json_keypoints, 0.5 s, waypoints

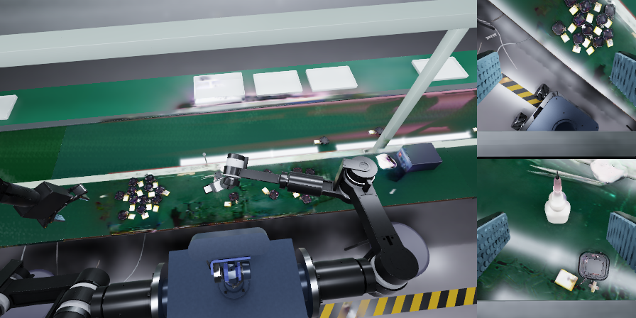R 495 44 111, 47 17 -87, 34 -94 0, 78. L 300 494 403, 29 2 -96, 61 -78 17, 84. Camera -119 -17 1246, 54 -3 -84, -10 -99 -3
{"right": {"points": [438.8, 23.2, 215.2, 477.7, 90.0, 111.1, 511.5, -2.3, 110.8]}, "left": {"points": [265.5, 491.3, 517.9, 332.3, 453.7, 411.8, 268.7, 534.7, 394.5]}}

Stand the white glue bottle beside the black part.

{"right": {"points": [455.2, 25.1, 189.7, 496.3, 86.0, 85.7, 525.7, 5.7, 85.4]}, "left": {"points": [265.5, 491.2, 517.9, 332.2, 453.7, 411.8, 268.6, 534.7, 394.5]}}
